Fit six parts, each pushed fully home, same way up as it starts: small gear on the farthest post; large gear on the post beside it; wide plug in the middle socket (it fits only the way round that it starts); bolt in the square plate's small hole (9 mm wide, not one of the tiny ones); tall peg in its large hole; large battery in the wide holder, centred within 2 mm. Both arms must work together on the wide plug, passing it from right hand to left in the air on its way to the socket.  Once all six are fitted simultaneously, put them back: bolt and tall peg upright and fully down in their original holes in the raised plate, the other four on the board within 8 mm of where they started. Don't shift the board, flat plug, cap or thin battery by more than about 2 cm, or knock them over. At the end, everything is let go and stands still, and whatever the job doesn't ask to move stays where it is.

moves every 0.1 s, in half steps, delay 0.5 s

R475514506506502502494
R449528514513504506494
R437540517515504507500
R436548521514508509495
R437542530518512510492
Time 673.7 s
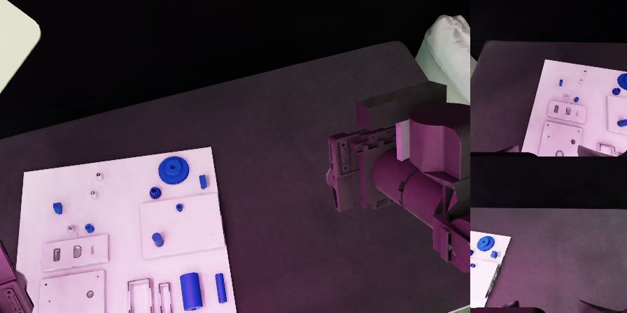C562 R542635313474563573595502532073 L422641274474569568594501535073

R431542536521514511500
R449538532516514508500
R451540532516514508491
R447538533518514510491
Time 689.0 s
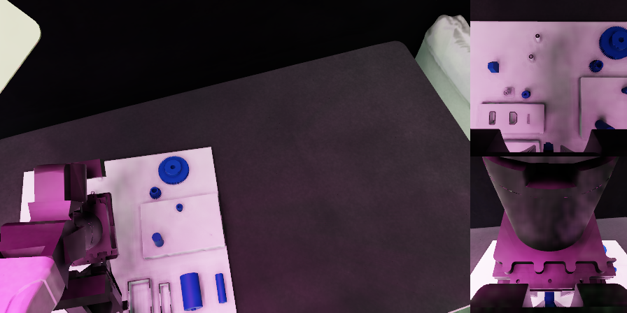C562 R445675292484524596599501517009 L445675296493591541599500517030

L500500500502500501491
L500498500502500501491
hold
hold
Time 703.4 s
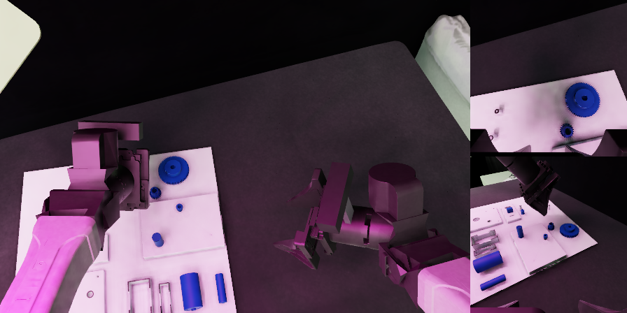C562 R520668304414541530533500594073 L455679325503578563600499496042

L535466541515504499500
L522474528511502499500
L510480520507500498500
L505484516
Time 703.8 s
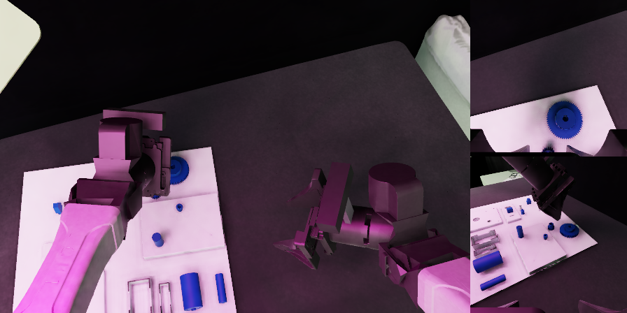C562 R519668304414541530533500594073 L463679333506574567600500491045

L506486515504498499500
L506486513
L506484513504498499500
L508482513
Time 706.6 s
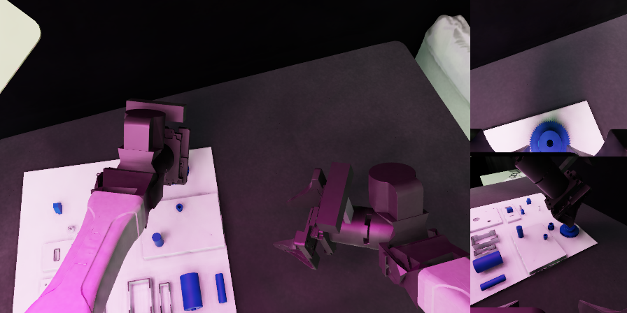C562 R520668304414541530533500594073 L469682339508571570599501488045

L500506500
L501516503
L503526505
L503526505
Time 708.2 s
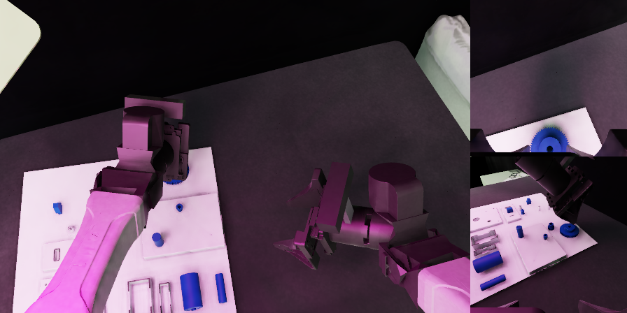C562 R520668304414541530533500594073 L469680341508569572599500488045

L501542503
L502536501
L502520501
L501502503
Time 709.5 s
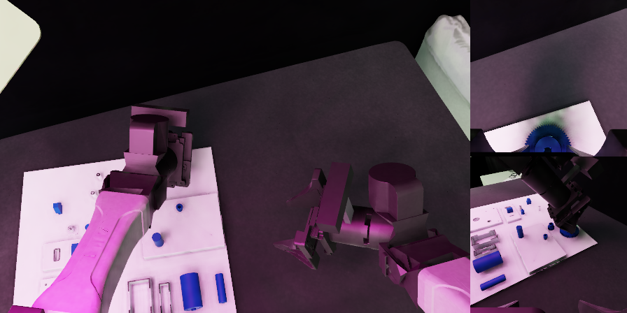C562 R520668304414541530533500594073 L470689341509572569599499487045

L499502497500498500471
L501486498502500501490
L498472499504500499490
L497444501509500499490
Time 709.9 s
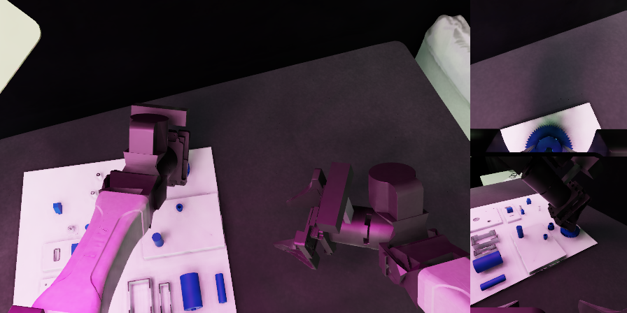C562 R520668304414541530533500594073 L470688342509571570599499487030

L497418503513500498490
L473406493518494497490
L448396485520490498490
L439402480517488499490
L420426480515484499490
L411452475511482499490
L411472464506480500490
L432476471504484499490
L433468473506484500490
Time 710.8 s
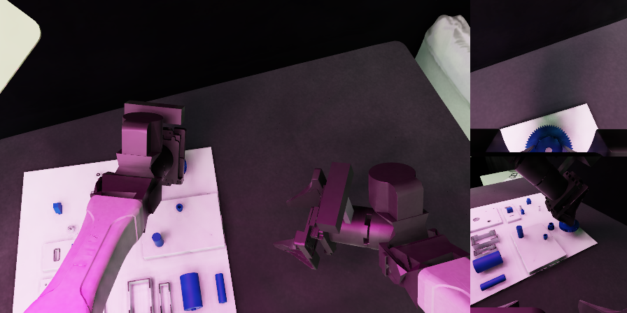C562 R520668304414541530533500594073 L468681340509568573599499489030

L429460474510484501490
L418458468510482501490
L428458476510484501490
L433470480508486503490
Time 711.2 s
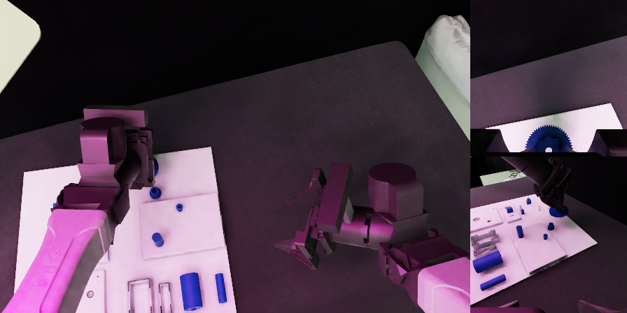C562 R520668304414541530533500594073 L454678336502566575600499498030

L446482480506488502490
L453490476503490503490
L456490475501490503490
L465480484504492501490
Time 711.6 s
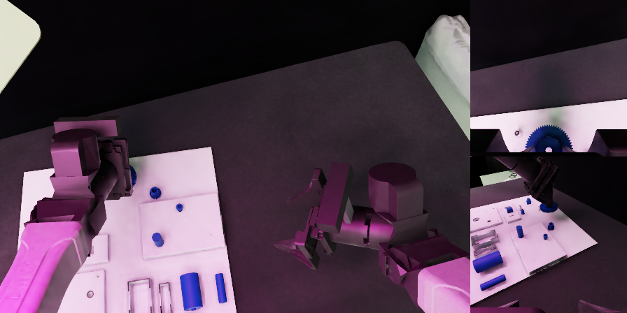C562 R520668304414541530533500594073 L446678332498567574600499504030

L478480490504496501490
L487484494
L494490494501498503490
L494496492
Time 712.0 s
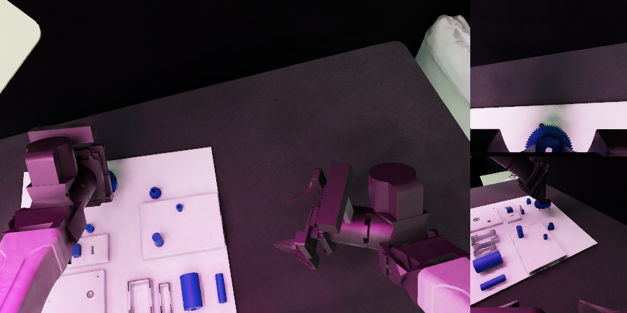C562 R520668304414541530533500594073 L436680329492567573599499512030

L494502492
L495508490497498501490
L495512490
L495510490
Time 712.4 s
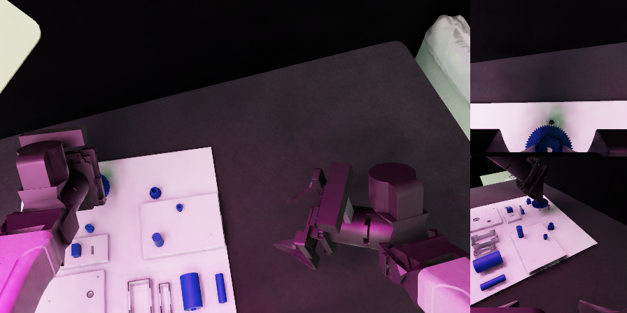C562 R520668304414541530533500594073 L433681328490568573599499514030

L495510490
L495510490
L495510490
L495510490
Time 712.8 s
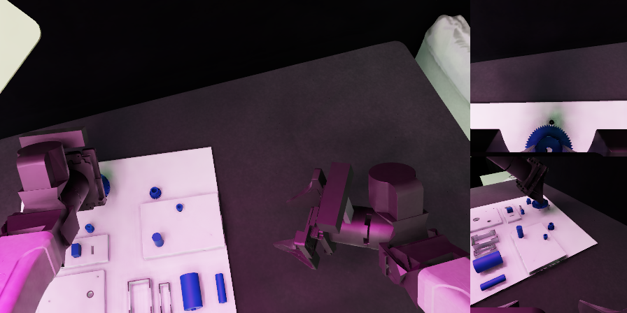C562 R520668304414541530533500594073 L433681328490568573599499514030

L494508492
L496504494
L496500499
hold
L496498499
L497498501
hold
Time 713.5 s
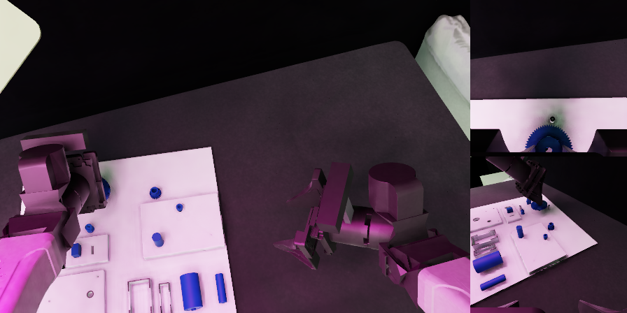C562 R520668304414541530533500594073 L432683327490569572599500514030

L499496502
L499496502
hold
hold
hold
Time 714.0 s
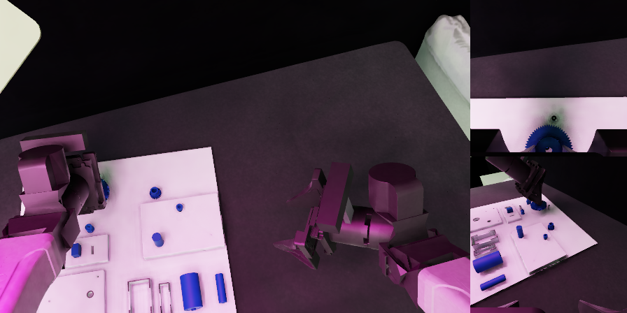C562 R520668304414541530533500594073 L432683327489569572599500515030

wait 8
L499500502
L499502502499500502490
L499506502
L499510502
L499514502497500501490
L499518502
L499524502496500501490
L499528504
L499530504493500502490
L499530504493500502490
L499534502493500502490
L503532499492502499490
L502524501
L502518501
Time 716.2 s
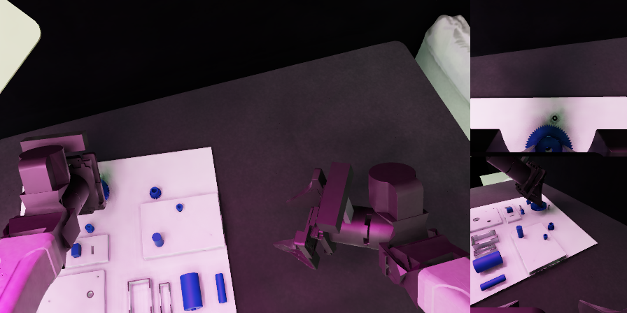C562 R520668304414541530533500594073 L432684327489569572599500515030

L502514501
L502510501
L503510499
L503512499
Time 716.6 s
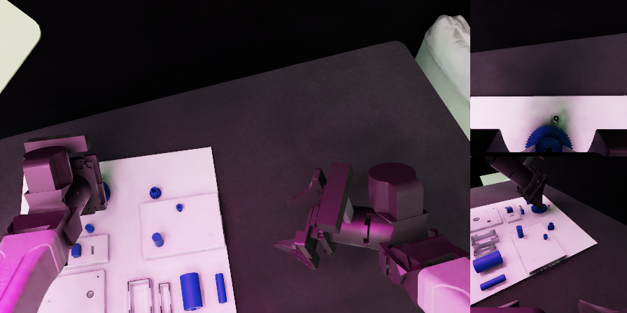C562 R520668304414541530533500594073 L431687327489570570599500515030

L501512498
L501510496
L501506496
L501506496
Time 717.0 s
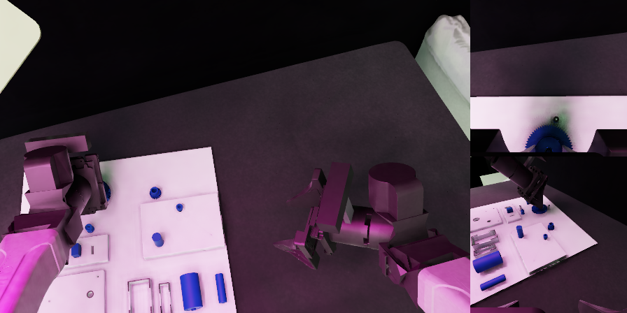C562 R520668304414541530533500594073 L431687328489570570599500515030

L501506496
L501506496
L501504498
L501506496
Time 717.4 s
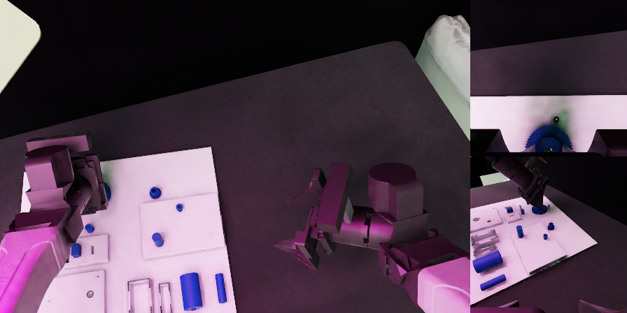C562 R520668304414541530533500594073 L431688328489571569599501515030

L501506496
L501506496
L501504498
L501504498
L501504498
L501504498
L501504498
L501504498
L501504498
L501504498
L501504498
L501502498500500500515
L500500500500500500515
L500500500500500500515
hold
L503476503504500499500
L502456507510500501500
L501438509512500502500
L501422511516500501500
L501412511518500502500
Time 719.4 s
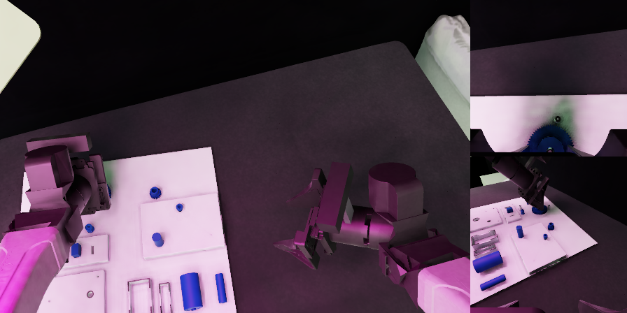C562 R520668304414541530533500594073 L431689328489571569599501515045

L500404513520500503500
L531406515520506503500
L561414514518512502500
L557424513516512501500
L575432508515516501490
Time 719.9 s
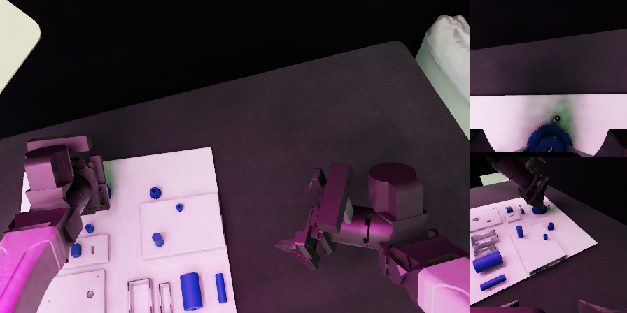C562 R520668304414541530533500594073 L431689327489572569599501515045

L578436505513516500490
L582436502513516500500
L584438501513516498496
L580440501513516498494
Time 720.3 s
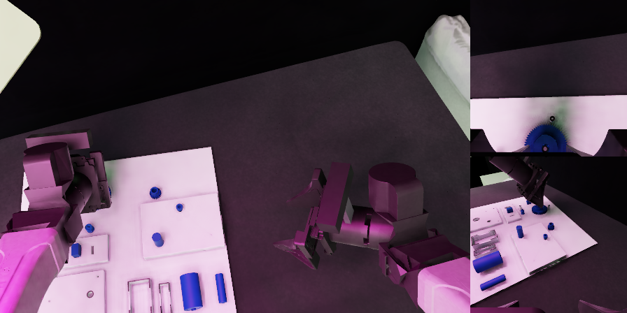C562 R520668304414541530533500594073 L434684327491570570599501512045

L565442501511514497500
L551444500511510497500
L541444503511508497500
L530450506511506497500
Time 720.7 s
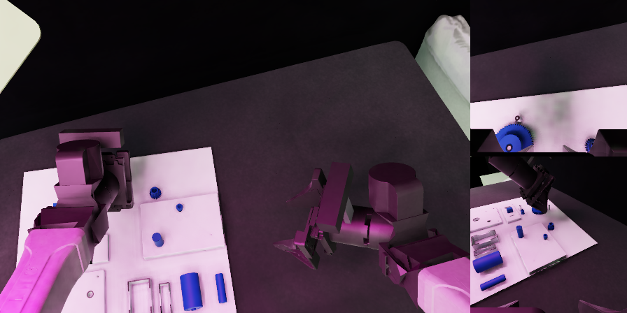C562 R520668304414541530533500594073 L447683327497571570600501503032

L518454508511502497500
L515458511511502497500
L513462511511502497500
L513468511509502497500
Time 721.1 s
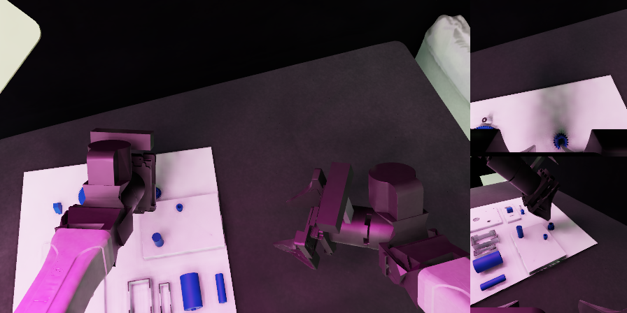C562 R520668304414541530533500594073 L457683326503572569600501495030

L513474511509502497500
L513476511509502499500
L513474511509502499500
L513474511509502499500
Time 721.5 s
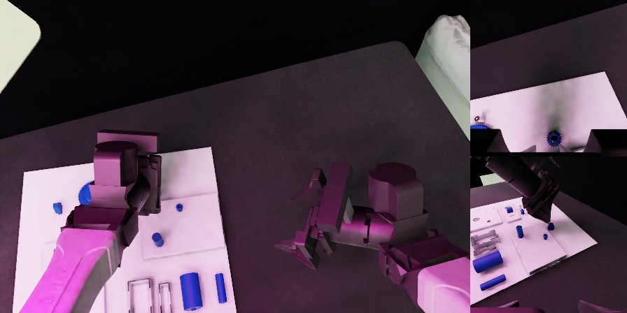C562 R520668305414541530533500594073 L459684326504573568600501494030

L511474512509500497500
L507474511509500497500
L506474513509500497500
L506474513509500499500
L507476511509500499500
L505476510509500499500
L503478511507500498500
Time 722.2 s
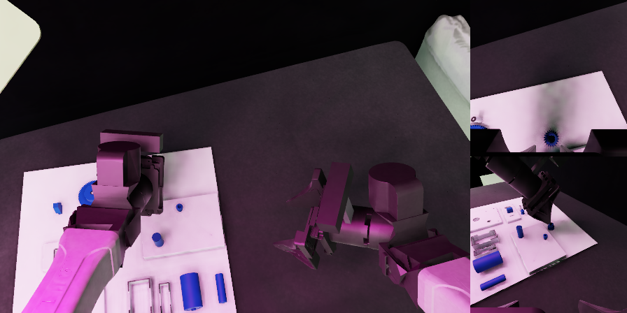C562 R520668305414541530533500594073 L460684325504573568600501493030

L499480508507500498500
L498482506
L499482504
L499486502
L500492500
hold
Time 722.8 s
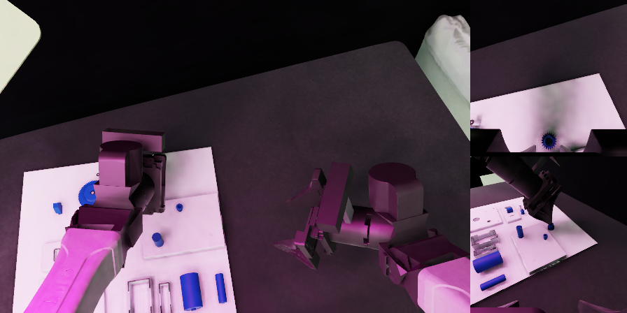C562 R520668305414541530533500594073 L461683326505572569600501492030

L499504497
L499506496
L501506496
L501506496
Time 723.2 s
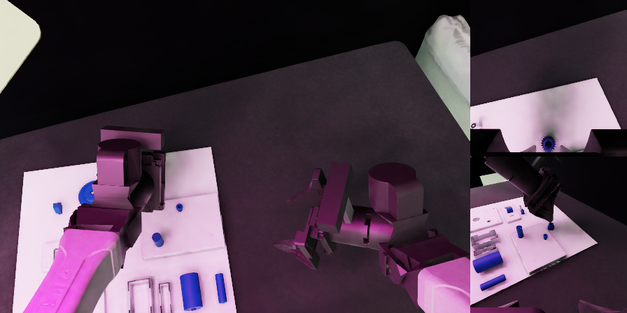C562 R520668305414541530533500594073 L461681327505570571600501492030

L499506497
L499506497
L499504497
L501504496
L499504497
L499504497
L498514499
L499524502496498501500
L499524502
L499532504
L498538506
L498542506
L497548508
L497550508
L498552506
L499548504
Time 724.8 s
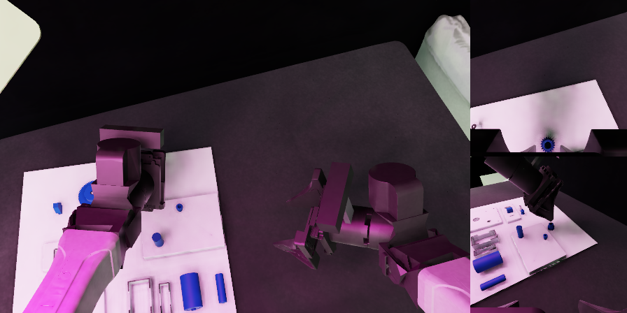C562 R520668305414541530533500594073 L462680327506570572600500492030

L499542504
L497538501495498503500
L498536499493498502500
L498536499493500502500
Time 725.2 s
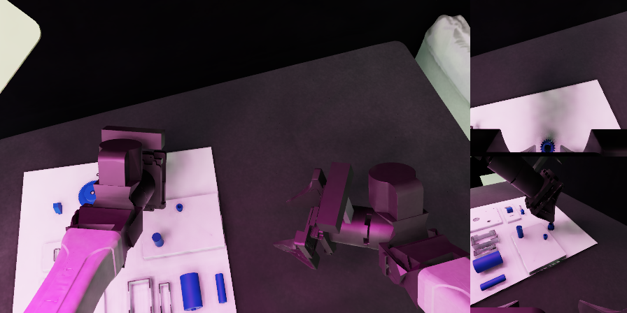C562 R520668305414541530533500594073 L462682328506570572600500492030

L496536499493500502500
L498530499
L499514502
L499498504
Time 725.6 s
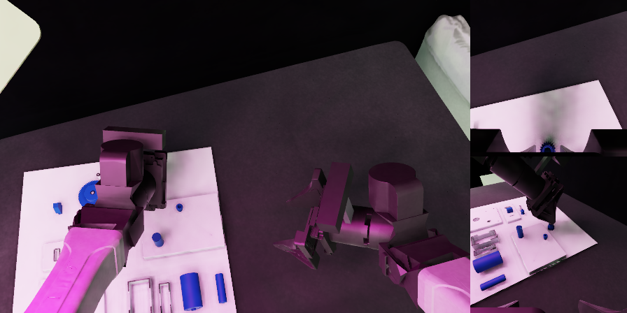C562 R520668305414541530533500594073 L462684329506569572600500492030

L499492504
L499490504
L499492504
L499492504
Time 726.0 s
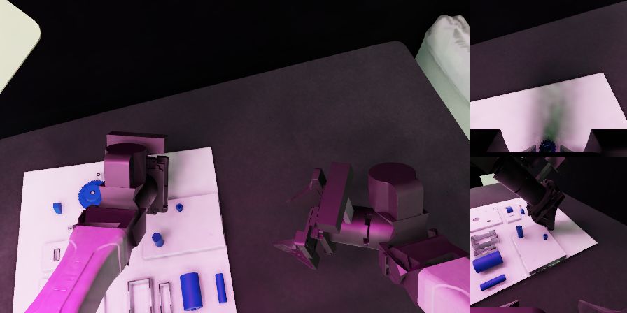C562 R520668305414541530533500594073 L462689328505572569600500492030

L499492504
L499492504
L499492504
L499494502
L499496502
L499496502
L500496500
L500496500
L500496500
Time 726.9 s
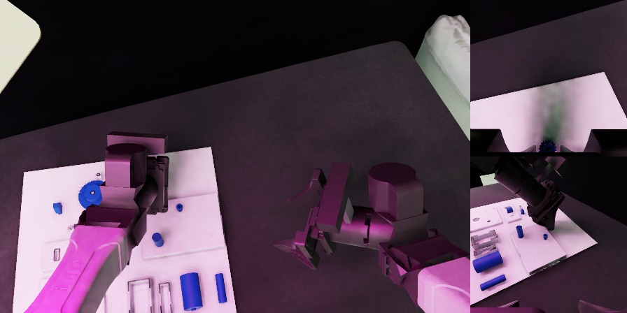C562 R520668305414541530533500594073 L462689328505572569600500493030

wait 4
L502498501501500498471
L500496500501500498471
L502496501503500499484
L502498501501500498488
L503498499501500498488
L501500498500500500488
L502484501503500499490
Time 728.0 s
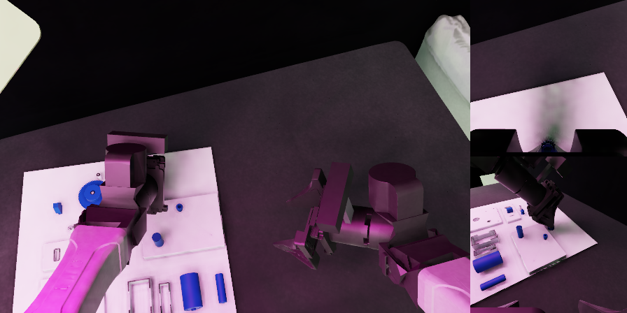C562 R520668305414541530533500594073 L462689328505572569600500492015

L501468503506500500490
L501448504511500499490
L500430506513500498490
L482424509515496499490
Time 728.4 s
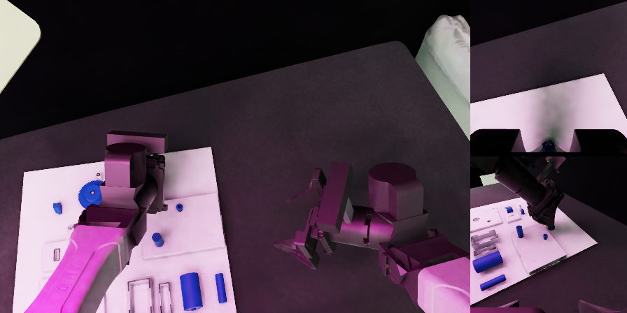C562 R520668305414541530533500594073 L462689329505571570600500492013

L464424513515492499490
L438450515509488499490
L413472519504482499490
L410490518500482500490
L410504516496482501490
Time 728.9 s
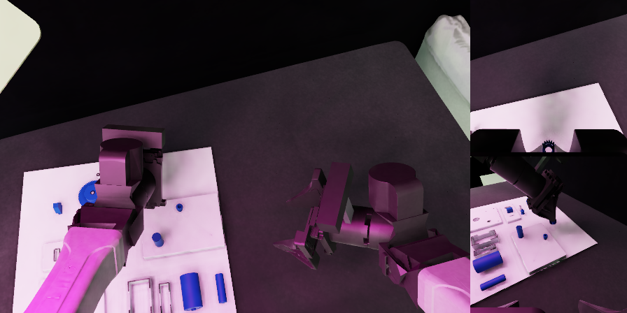C562 R520668305414541530533500594073 L462683330505568573600500492013

L417516514492484499490
L424530513488484498490
L449548502485490499490
L462570494480492497490
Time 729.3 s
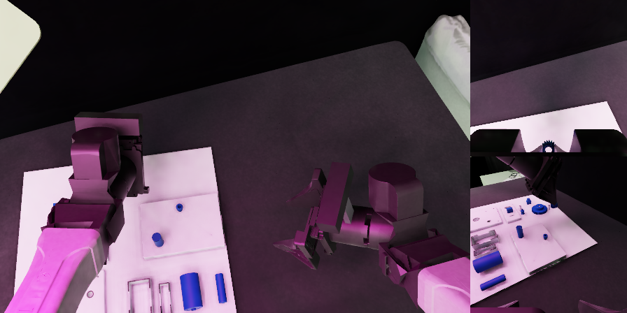C562 R520668305414541530533500594073 L455672333502562579600500497013

L472582490478494497490
L473582493478494497490
L471578492480494497490
L475568492482494498490
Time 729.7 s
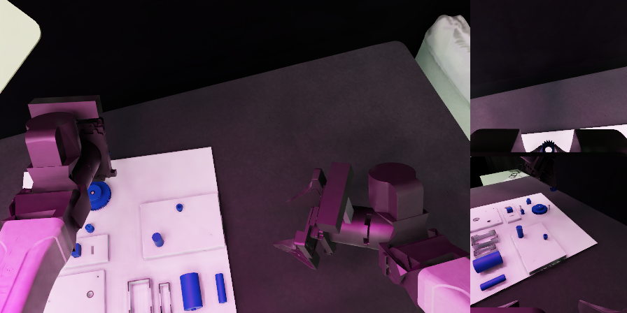C562 R520668305414541530533500594073 L441666337494557582600500507013

L484560492484496497490
L492558493484498497490
L496558492484498497490
L495562490484498497490
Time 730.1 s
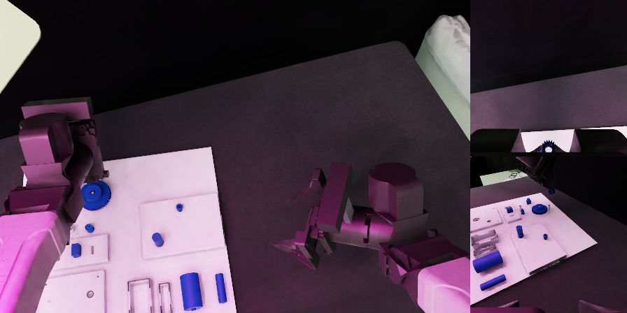C562 R520668305414541530533500594073 L435671338491561579599500511013

L496564488484498497490
L496558488484498497490
L495554490486498497490
L495550490486498497490
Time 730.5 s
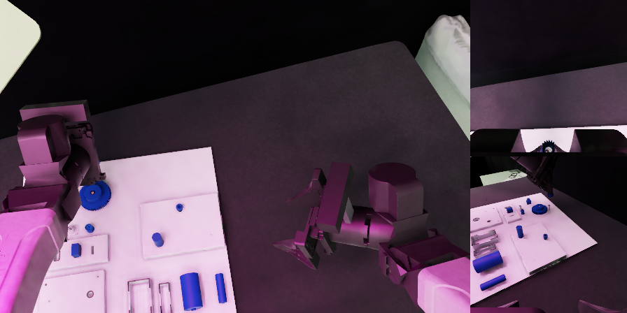C562 R520668305414541530533500594073 L433674338490563577599500512013

L497546491486498497490
L497546491488498498490
L495544490488498498490
L497540491488498498490
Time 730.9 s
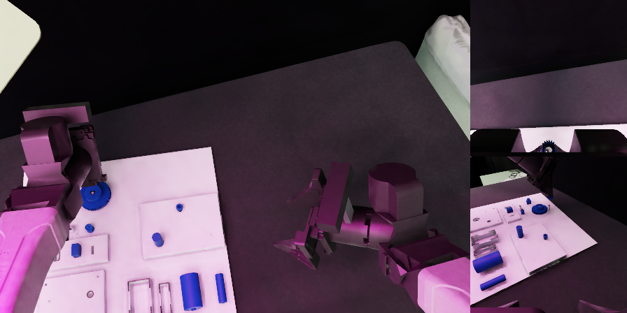C562 R520668305414541530533500594073 L433677338491564576599500512013

L497528491492498499490
L497510495
L496496501
L497492503
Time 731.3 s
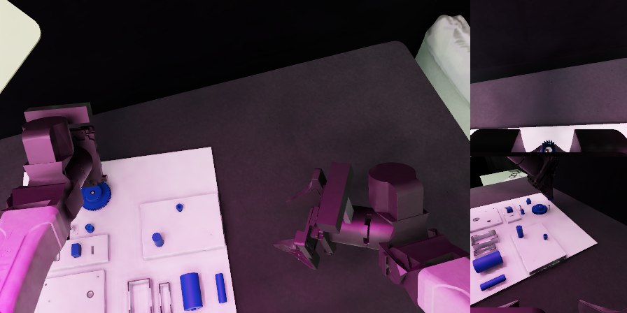C562 R520668305414541530533500594073 L433678338491566575599500512013

L497492503
L497492501
L499492502
L499492502
